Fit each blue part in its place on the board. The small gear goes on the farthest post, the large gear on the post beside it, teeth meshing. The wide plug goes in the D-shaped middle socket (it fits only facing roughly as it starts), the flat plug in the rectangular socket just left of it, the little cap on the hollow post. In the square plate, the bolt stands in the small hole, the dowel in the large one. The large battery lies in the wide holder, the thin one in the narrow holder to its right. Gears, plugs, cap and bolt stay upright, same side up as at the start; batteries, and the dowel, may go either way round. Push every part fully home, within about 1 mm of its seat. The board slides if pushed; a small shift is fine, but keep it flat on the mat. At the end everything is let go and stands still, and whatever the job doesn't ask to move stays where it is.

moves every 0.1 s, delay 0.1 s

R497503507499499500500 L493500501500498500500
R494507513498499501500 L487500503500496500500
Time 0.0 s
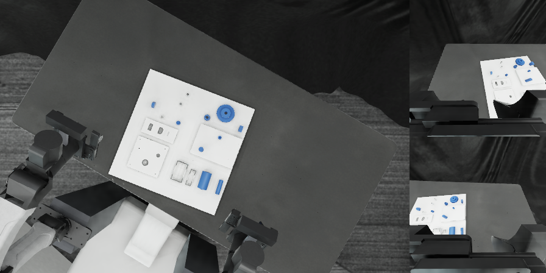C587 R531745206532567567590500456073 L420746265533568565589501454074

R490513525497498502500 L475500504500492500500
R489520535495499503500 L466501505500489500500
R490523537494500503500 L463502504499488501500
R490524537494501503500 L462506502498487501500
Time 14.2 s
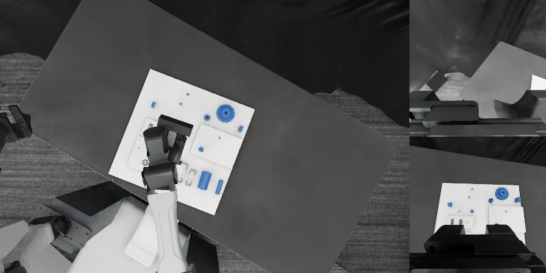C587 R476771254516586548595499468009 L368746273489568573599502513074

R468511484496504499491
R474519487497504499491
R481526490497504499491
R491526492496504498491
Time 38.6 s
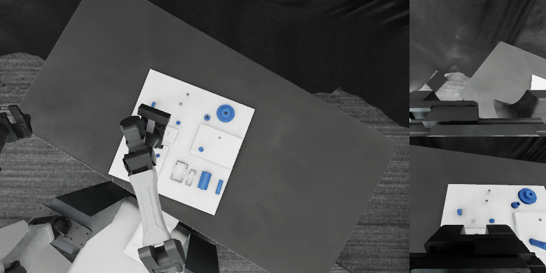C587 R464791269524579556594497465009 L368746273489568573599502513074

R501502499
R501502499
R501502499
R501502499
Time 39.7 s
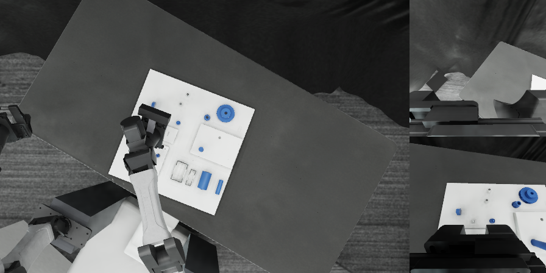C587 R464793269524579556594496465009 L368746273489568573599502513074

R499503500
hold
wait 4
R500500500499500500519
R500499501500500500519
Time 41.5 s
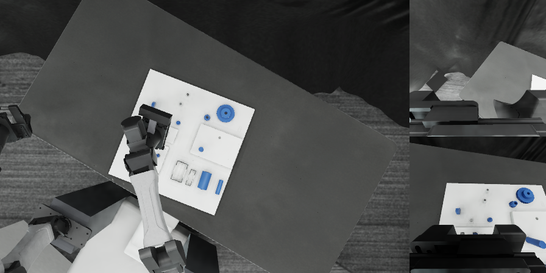C587 R466788267523580555594497465027 L368746273489568573599502513074

R537454479498500505500
R534470474495498504500
R530481471493497504500
R527484470493497504500
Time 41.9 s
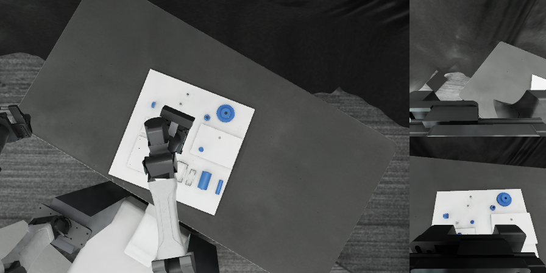C587 R480779263522583551592499462027 L368746273489568573599502513074

R527480472494497505505
R529475474496497505505
R527473479498497504500
R524474481499498503500
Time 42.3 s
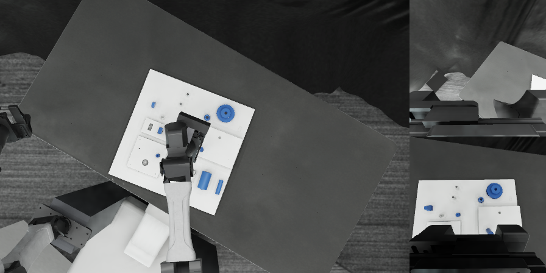C587 R490782255519589541593497463032 L368746273489568573599502513074

R518477483500497503500
R512479487500497503500
R504484491502497502500
R499487497504498502500
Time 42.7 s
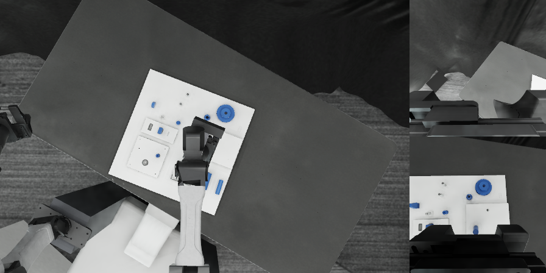C587 R498782250517592536593497463032 L368746273489568573599502513074

R498487499505498501500
R498485504507499501500
R498482509509499501500
R498482510509499501500
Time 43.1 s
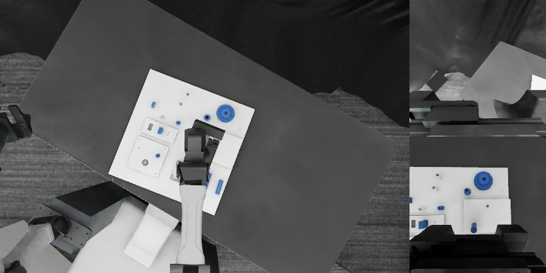C587 R498786247516593532593496464032 L368746273489568573599502513074

R499481510509499501500
R499482509509499501500
R499483508508499501500
R498481508508499501500
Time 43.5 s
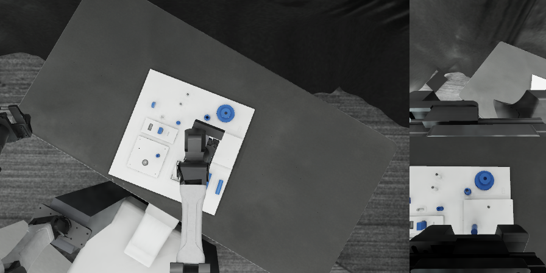C587 R498789247516593533593497464032 L368746273489568573599502513074

R498477509508499500500
R498476509508499500500
R499476508508500500500
R500476508508500500500
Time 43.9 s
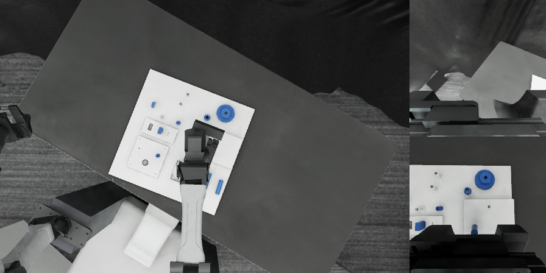C587 R498789247516593533593497464032 L368746273489568573599502513074

R500476508508500500500
R500478507507500500500
R499483505505500500500
R499492503
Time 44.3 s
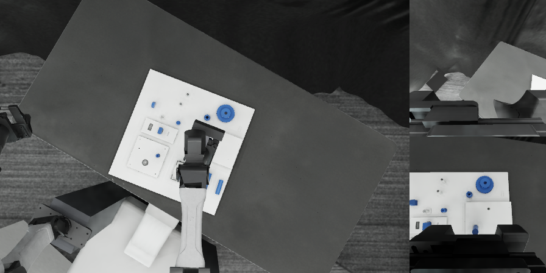C587 R498784249516591538593499464032 L368746273489568573599502513074

hold
hold
hold
hold
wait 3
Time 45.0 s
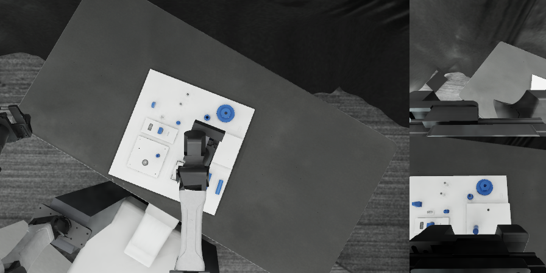C587 R498782249516590540593500464032 L368746273489568573599502513074

R500503500
R500504499
R500504498
R500504498
R500504498
R500504498
R500504498
R500504499
R500503499
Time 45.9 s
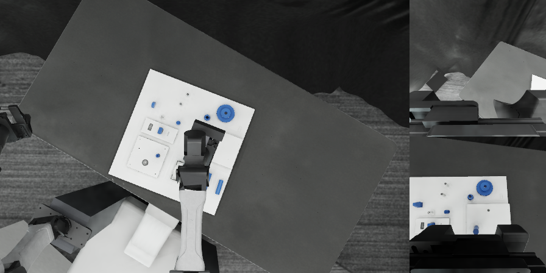C587 R498782250516590540593500464032 L368746273489568573599502513074

R500502499
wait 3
R501505503
R503509506
R503509507
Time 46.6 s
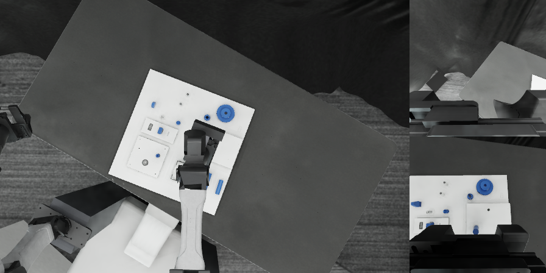C587 R498783249516591539593499464032 L368746273489568573599502513074

R502509508
R501506510
R502503511504500500500
R502504512504499500500
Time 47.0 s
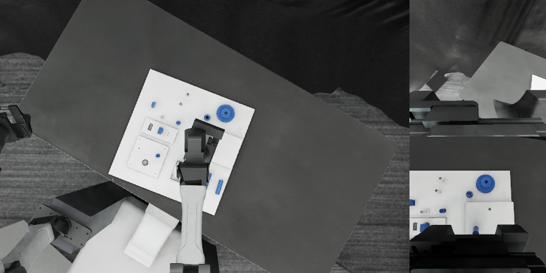C587 R497787249515592536593499464032 L368746273489568573599502513074

R502504511504499500500
R502506510
R503506508
R503505507
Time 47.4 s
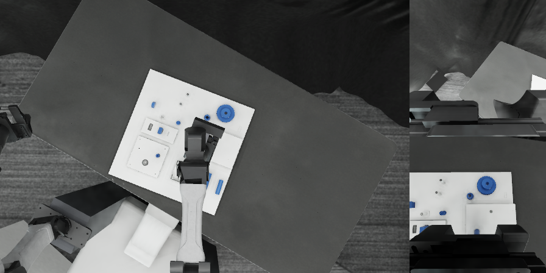C587 R497788251515591538593499464032 L368746273489568573599502513074

R503504505
R503504504
R503504503
R503504503
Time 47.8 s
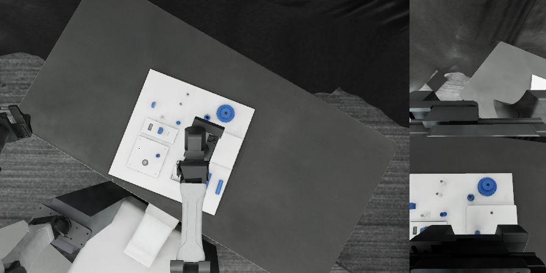C587 R497789252515591539593500464032 L368746273489568573599502513074

R503504503
R503504501
R502503500
R500502499
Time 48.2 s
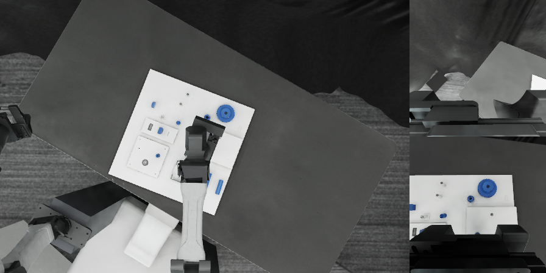C587 R498789253515590540594500465032 L368746273489568573599502513074

hold
hold
hold
R499501499499500500468
R499500499499500500468
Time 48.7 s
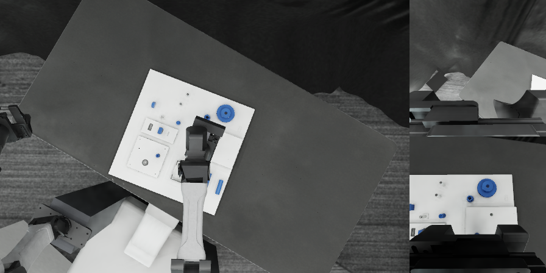C587 R498789253515590540594500465025 L368746273489568573599502513074

R499500499499500500481
R500500499499500500487
R500500499499500500487
R500500499499500500487
R500494501501500500490
R500488503503500500490
R500481504505500500490
R500474504507500500490
R500465505509500500490
R500456506511500500490
R488449502509500500490
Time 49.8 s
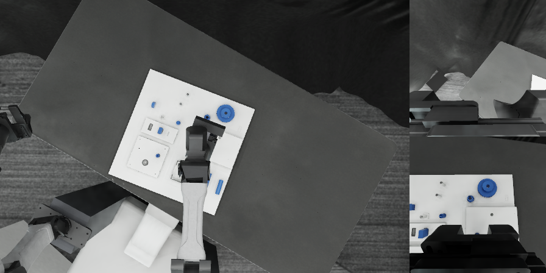C587 R498789253515590540594500465013 L368746273489568573599502513074

R475446499508500500490
R473450499506500500490
R463459495504501500490
R461467491503502500490
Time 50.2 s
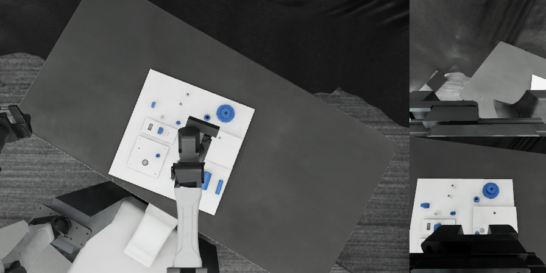C587 R492781253514589543595501467013 L368746273489568573599502513074

R464473488501503499490
R463475487501504499490
R462474489502505499490
R464477491503505499490
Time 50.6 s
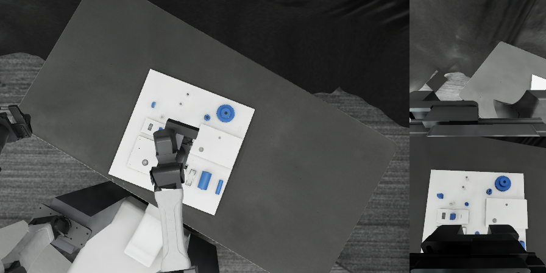C587 R477779249513591540595499469013 L368746273489568573599502513074

R463481490501505499490
R463485489500505499490
R465488490500505499490
R466500489499505499490
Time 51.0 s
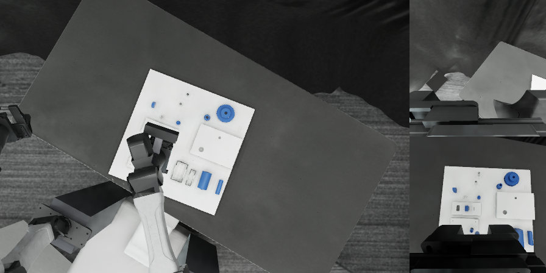C587 R465775246514591540595499469013 L368746273489568573599502513074

R470508489497505499490
R474511491498505499490
R483505496500505499490
R489504499501505499490
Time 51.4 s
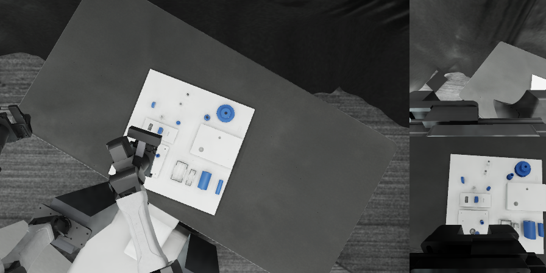C587 R455779242515593535595497469013 L368746273489568573599502513074

R493503501502505499490
R494505503502504500490
R494505503502503500490
R495502503503502500490
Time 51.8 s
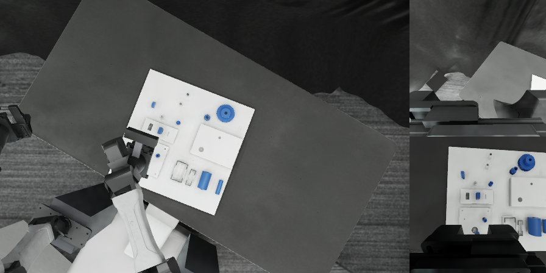C587 R452782241516593533594495467013 L368746273489568573599502513074

R496503504503502500490
R497504504504502500490
R498507504503502500490
R498506503503502500490
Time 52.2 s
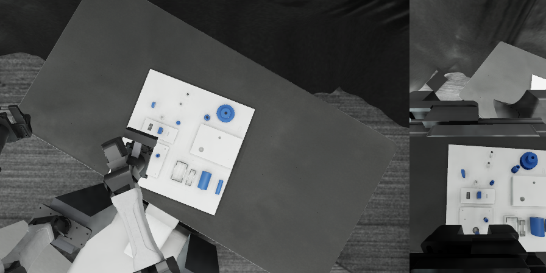C587 R452784241516593532594495467013 L368746273489568573599502513074

R497503505504502500490
R497503505504502500490
R497502505504502500490
R498501504504502500490
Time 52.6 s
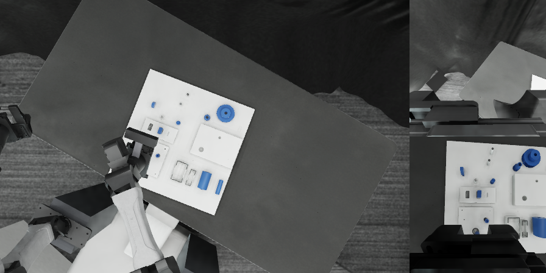C587 R452786241516593532594495467013 L368746273489568573599502513074

R498500504503502500490
R498499503503502500490
R498497504503502500490
R498497504503502500490
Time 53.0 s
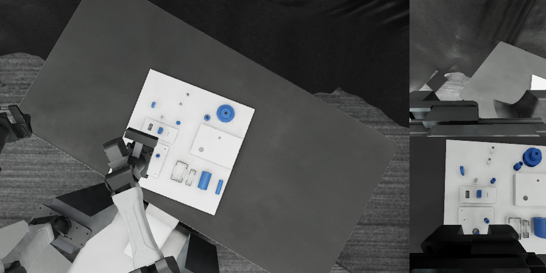C587 R452786241516593532594495467013 L368746273489568573599502513074

R498497503503501500490
R499498503
R500498502
R501497500
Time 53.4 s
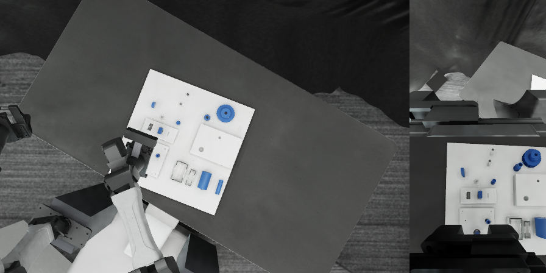C587 R451787242516593534594496466013 L368746273489568573599502513074

R501497500
R501497499
R500496500
R500496500
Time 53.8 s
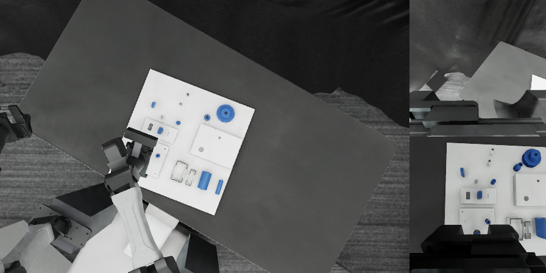C587 R451787242517592534594496465013 L368746273489568573599502513074

R500496500
R500496500
R500496500
R500496500
R500496500
R500496500
R500496500
R500497500
R500498500
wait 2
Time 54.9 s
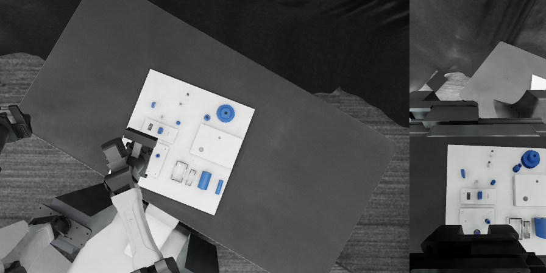C587 R451786242516592535594496465013 L368746273489568573599502513074

hold
R500502500
R501504500499500499490
R501507499
R501509499498500498490
R501509499
R501508499
R501508499
R500508499
R500509499
R500508499
R500508499
R500508499
R500508500
